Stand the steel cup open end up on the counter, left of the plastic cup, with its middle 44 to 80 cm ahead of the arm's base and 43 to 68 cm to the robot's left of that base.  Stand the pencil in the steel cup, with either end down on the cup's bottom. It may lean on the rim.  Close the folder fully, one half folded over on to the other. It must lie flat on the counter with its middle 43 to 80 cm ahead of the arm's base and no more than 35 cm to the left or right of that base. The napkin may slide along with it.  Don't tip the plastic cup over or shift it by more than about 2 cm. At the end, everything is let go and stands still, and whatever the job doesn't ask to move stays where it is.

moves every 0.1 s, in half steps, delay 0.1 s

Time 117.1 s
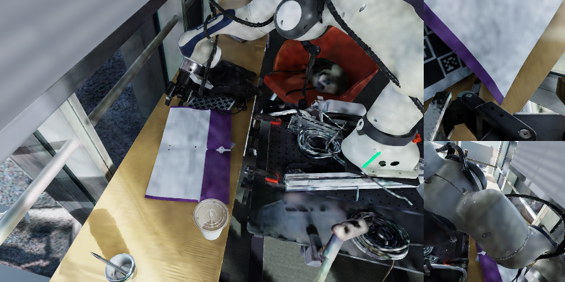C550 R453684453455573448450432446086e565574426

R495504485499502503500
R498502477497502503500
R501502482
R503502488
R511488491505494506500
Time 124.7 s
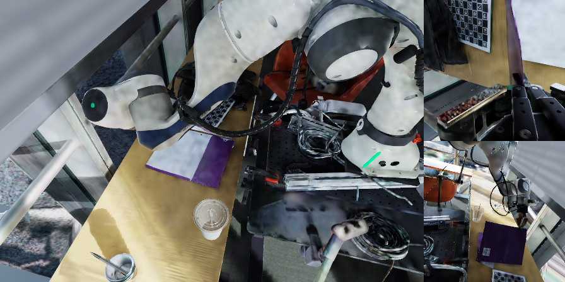C550 R451651397516574566471567432003e547545350

R476562480500490489512
R480570480495490489525
R483580477494488485516
R485588481490490487529
R487594486488490488520
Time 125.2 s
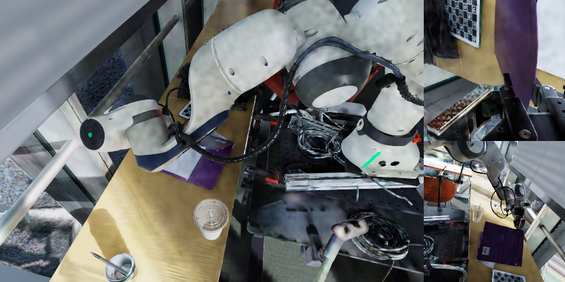C550 R448659394515571568476570432029e544556349

R491596495487494490527
R494594501486496493517
R495590504484498494529
R495588504482498495521
R496578502483498497523
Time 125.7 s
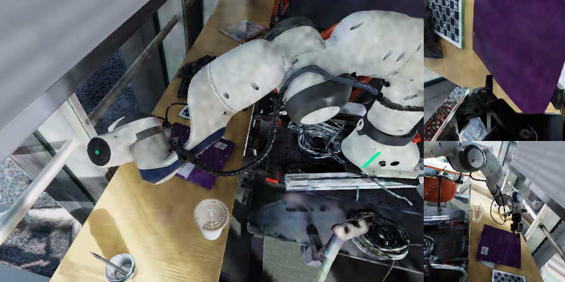C550 R447673394515571568480570431067e543568351

R496568500481498497513
R496552495482498499514
R494538492484498498506
R496530491484500498500
R498526490483500497500
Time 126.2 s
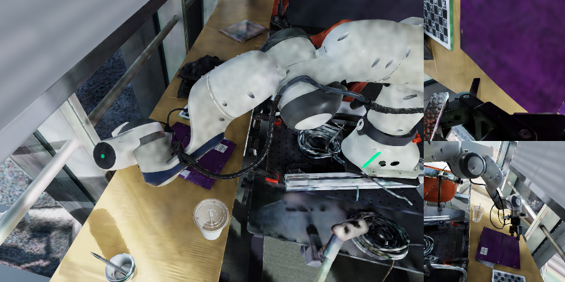C550 R446679395515572567480569430088e542574353

R500526491483500497500
R501526493485500496500
R500522496488500497500
R499516498493498499500
R499510498
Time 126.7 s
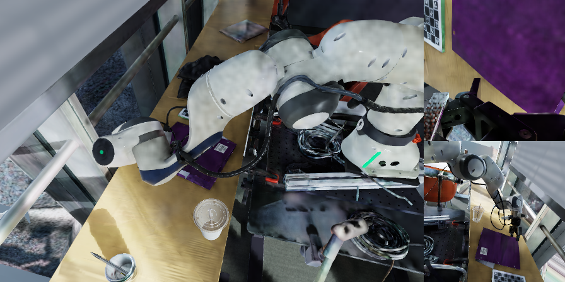C550 R446682394516576563481565427088e542574354

R498504496
R498500490496500502500
R496500486495500502500
R496498486492500501500
R498498486492500501500
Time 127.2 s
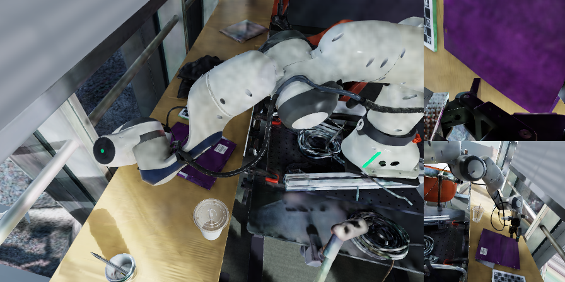C550 R446684393515578561481563424088e542575355

R498496486490502502500
R498494486490502502500
R498492486490502502500
R497490484489500500500
R499490483489500500500
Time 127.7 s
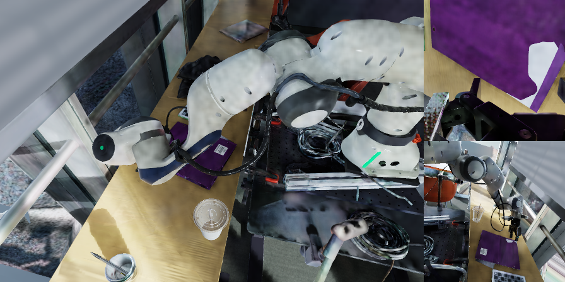C550 R444685389513582556480557420088e542575356

R501490482487502501500
R502482486484502503500
R505474491480502504500
R509464496476502504500
R519456498473502503500
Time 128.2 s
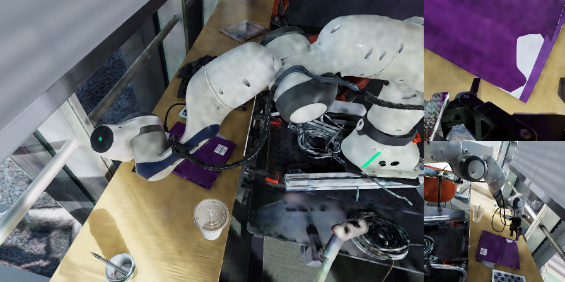C550 R441684387510588547478548415088e541571358

R526440499472502501500
R530426500472500501500
R537402505480500500500
R544382511488500497500
R548382509494500496500
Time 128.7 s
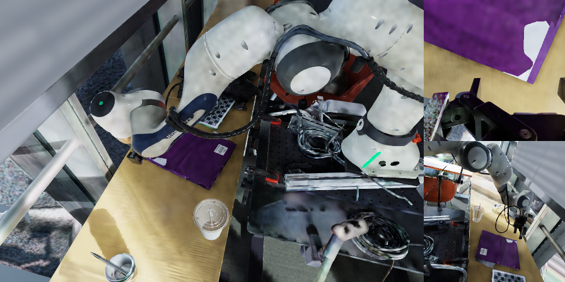C550 R439672390507594534477535409088e542557363

R551392506498500495500
R550428500498500495500
R550460495499502492500
R548484494500502491500
R543496494501502493500
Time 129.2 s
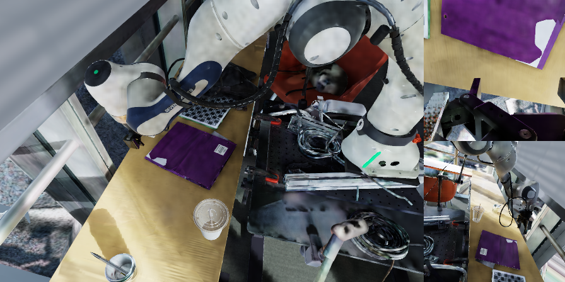C550 R440660392506594533477533409088e545545364

R539496494501502493500
R534492494
R529490496
R525492498
R520498500
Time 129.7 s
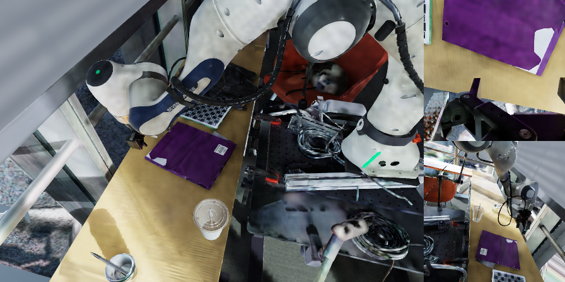C550 R443659391508594532477533409088e545543364

R512502501
R504504505
R498504505
R495502504
R494500505
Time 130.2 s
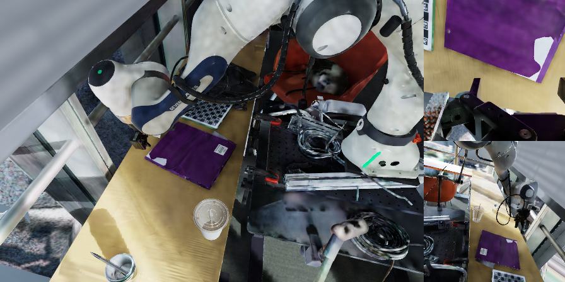C550 R446659390509594532477534409088e546541363

R494500505
R494500505
R494500505
R495500502
R494502501
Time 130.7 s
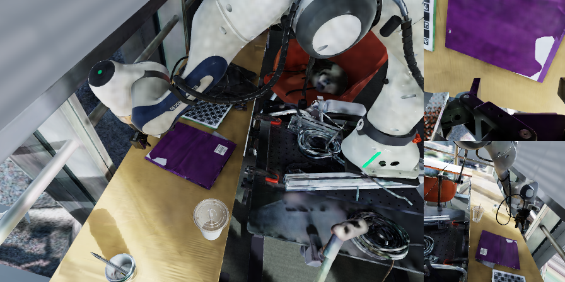C550 R446659391509594533477534409088e546541363

R494502501
R494502501
R496502500
R496504500
R498504501
R498504501
R498504501
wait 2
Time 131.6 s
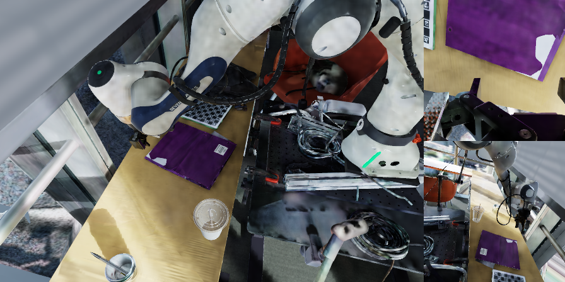C550 R445659391509594533477534409088e546542363

hold
hold
hold
hold
hold
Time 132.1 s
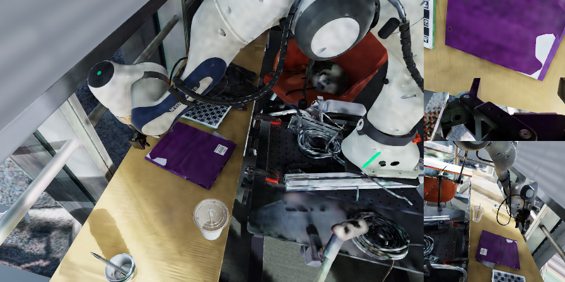C550 R445659391509594533477534409088e546542363

done
